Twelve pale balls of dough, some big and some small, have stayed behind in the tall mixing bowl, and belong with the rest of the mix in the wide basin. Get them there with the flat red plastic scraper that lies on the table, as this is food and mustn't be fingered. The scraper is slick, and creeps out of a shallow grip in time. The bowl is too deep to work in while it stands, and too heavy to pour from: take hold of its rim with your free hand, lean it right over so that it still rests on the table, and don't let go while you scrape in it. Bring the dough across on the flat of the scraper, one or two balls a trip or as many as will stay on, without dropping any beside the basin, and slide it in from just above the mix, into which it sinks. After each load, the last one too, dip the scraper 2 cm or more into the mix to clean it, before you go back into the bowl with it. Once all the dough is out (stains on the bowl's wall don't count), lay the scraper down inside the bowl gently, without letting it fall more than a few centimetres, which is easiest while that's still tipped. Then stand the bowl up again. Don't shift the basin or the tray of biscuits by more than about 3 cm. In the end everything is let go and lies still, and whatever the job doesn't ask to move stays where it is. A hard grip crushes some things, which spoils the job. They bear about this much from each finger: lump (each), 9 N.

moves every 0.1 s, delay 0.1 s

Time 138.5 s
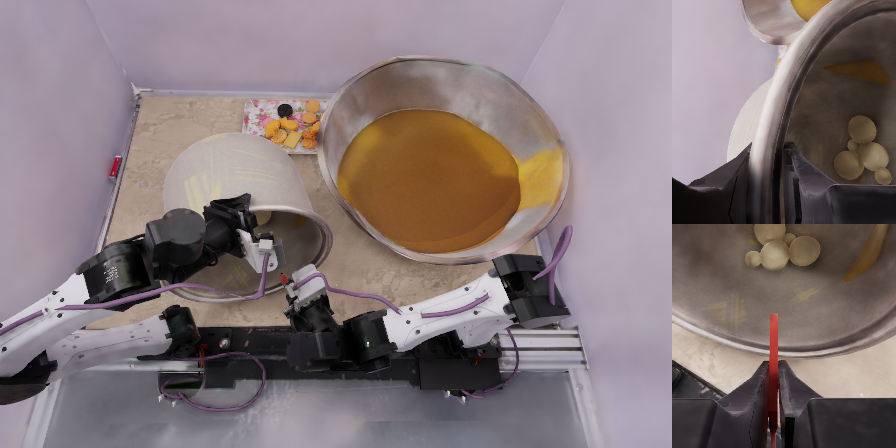C564 R486699315451531581586502551005 L471664343561536571511585448019

R476523554498505492495
R474511558502504495495
R475502562506504496495
R474498565509505495495
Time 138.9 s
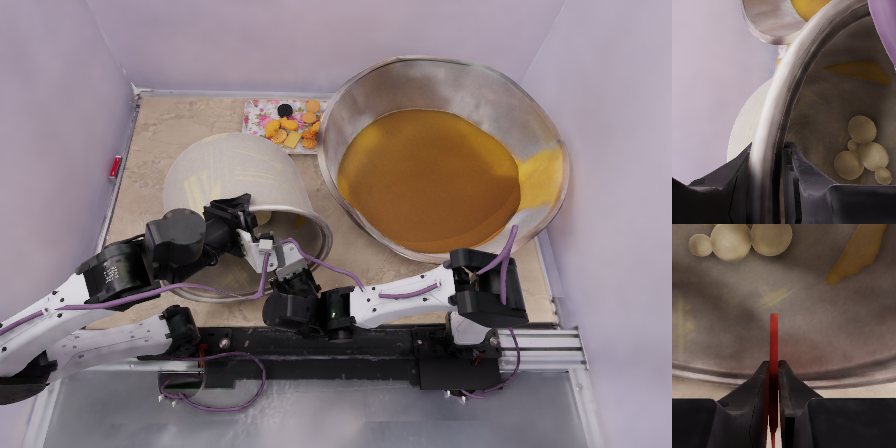C564 R482712335465538586590489542005 L471664343561536571511585448019

R477497562510505494495
R479496559511505493495
R483495551510503495495
R486495546510503497495
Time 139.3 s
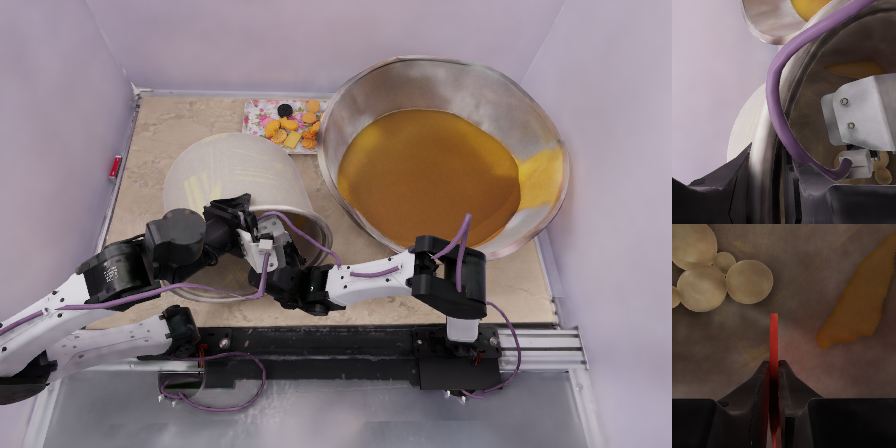C564 R476714352473532591591479535005 L471664343561536571511585448019

R488493541509501499495
R489492538508499501495
R488493532506498504495
R486494527505497507495
